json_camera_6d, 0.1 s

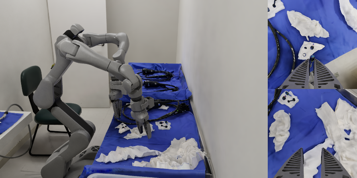R 64 253 1402, 20 85 49, 62 27 -73, 60. L -105 177 1669, 6 98 17, -51 18 -84, 14. Camera 835, 0 -94 -34
{"right": {"position": [0.064, 0.253, 1.402], "rotation": [0.755, -0.453, 0.473, 0.623, 0.273, -0.733], "gripper": 0.060}, "left": {"position": [-0.105, 0.177, 1.669], "rotation": [0.858, 0.035, -0.513, -0.510, 0.180, -0.841], "gripper": 0.014}}

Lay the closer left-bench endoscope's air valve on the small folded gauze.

{"right": {"position": [0.064, 0.253, 1.402], "rotation": [0.755, -0.453, 0.474, 0.624, 0.273, -0.733], "gripper": 0.062}, "left": {"position": [-0.101, 0.200, 1.673], "rotation": [0.840, 0.074, -0.537, -0.539, 0.207, -0.816], "gripper": 0.009}}
